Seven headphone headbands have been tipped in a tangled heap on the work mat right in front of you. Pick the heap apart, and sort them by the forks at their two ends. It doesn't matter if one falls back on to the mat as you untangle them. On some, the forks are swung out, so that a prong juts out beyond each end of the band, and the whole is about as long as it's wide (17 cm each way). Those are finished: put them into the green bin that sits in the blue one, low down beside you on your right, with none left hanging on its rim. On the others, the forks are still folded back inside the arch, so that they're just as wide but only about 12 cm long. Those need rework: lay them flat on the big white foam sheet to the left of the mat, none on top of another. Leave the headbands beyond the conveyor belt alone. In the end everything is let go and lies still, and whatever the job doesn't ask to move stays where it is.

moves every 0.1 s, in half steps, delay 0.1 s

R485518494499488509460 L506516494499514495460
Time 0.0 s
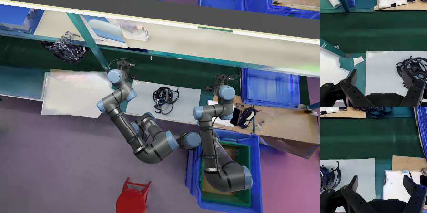C574 R598752362510588546599498483088 L442749384507588548599501485088

R469536486499474518460 L511532490497530489460
R447564476498456531460 L519556483495552481460
R434576470498446538464 L524568479495564476463
R427588466497440545479 L526576476495572474478
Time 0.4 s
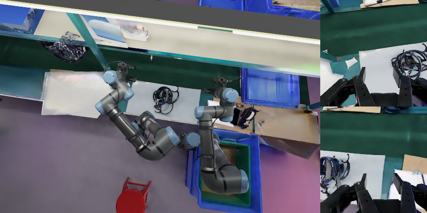C574 R593758360495589546600508497055 L444754383519588544595495469057

R427588466497438545487 L526576476495572474488
R429586467496440542500 L526576476495572474500
R430582466497442540500 L526576476495572474500
R445566472497454533500 L524574475495572474500
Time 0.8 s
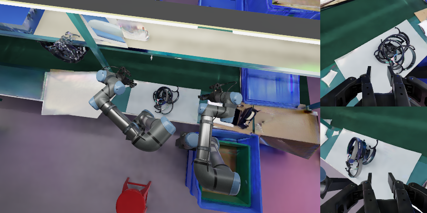C574 R578776353450581532585537538034 L450770378553582521565477427034

R458550480498464527500 L523572476494570475500
R480526491499482513500 L518556481495556481500
R491512495500492504500 L514544485496542486500
L507520492498520492500
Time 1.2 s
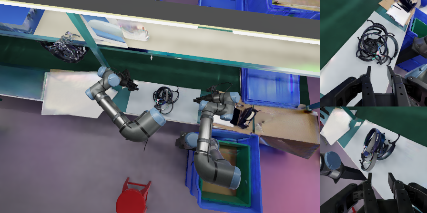C574 R571784349434573519569549553034 L454782373567574494527467410034

L501508498499508497500
hold
hold
hold
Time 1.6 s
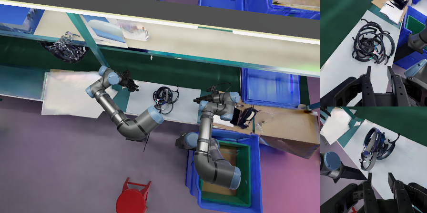C574 R571784349434573519569549553034 L454784373569572489521466408034

hold
R477502515499500490500
R455504529499500478500
R420508550495498462500
R403512559493496452500
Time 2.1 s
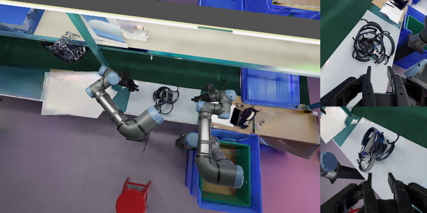C574 R566785353441579518573543552034 L454784373568572489521466408034

R387512570493496445500
R386512572496496444500
R384512575494496443500
R383514573494496443500
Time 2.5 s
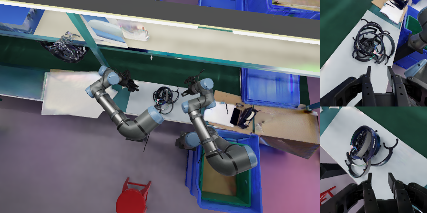C574 R546787365470595513583519553034 L454784373568572489521466408034

R385520574494496443500
R386526572494496443500
R411552564493498452500
R434572554495498462500
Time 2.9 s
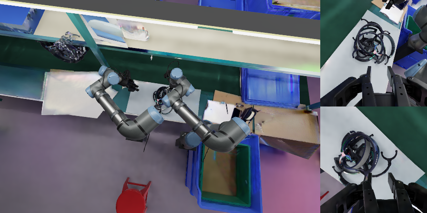C574 R525791378505599509583491555034 L454784373568572489521466408034

R475578531498500480500
R493566517500500493500
R508538502
R504518500
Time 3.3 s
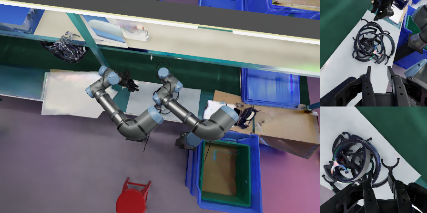C574 R520803384518598508581481555034 L454784373568572489521466408034

hold
hold
R508524502497502498500
R513548505493504496500
R515562506495502497500
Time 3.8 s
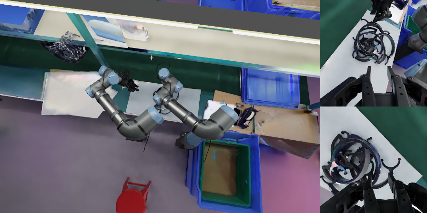C574 R521806384518598507581481555034 L454784373568572489521466408034

R511558504
R511552502
R510550503
R506532501498502499466
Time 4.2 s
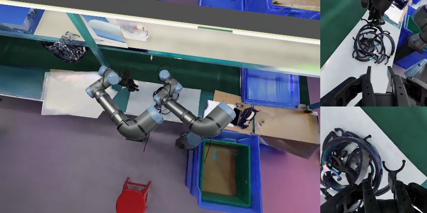C574 R523817385519598505581482555034 L454784373568572489521466408034

R504518500498502499466
R502504501500500500467
R502502501500500500483
R500500500500500500485
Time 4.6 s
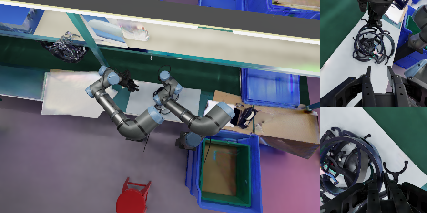C574 R524820385519598504582482555016 L454784373568572489521466408034

R500500500500500500485
R491470495500500500485
R484440491
R499412478
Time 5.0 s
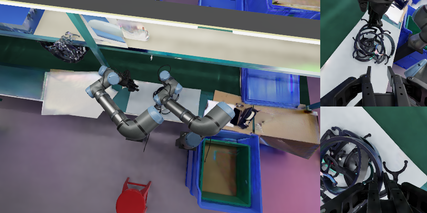C574 R523817384519598504582482555015 L454784373568572489521466408034

R519410472
R571424458
R609440453
R614464456
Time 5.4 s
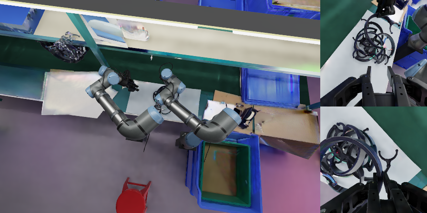C574 R530802379519598504582482555015 L454784373568572489521466408034

R587472466
R544488484
R520494493
hold
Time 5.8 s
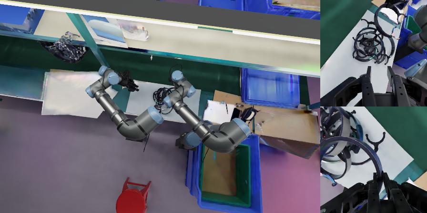C574 R544798373519598504582482555015 L454784373568572489521466408034

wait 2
R528502484501506503490
R558502469502512504490
R601504446503522506490
R621506436503528506490
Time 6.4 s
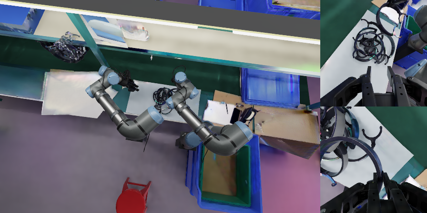C574 R551798370518598504585482551015 L454784373568572489521466408034

R638508428502532508490
R637508425502532508490
R638508423502532508490
R637510421502532508490
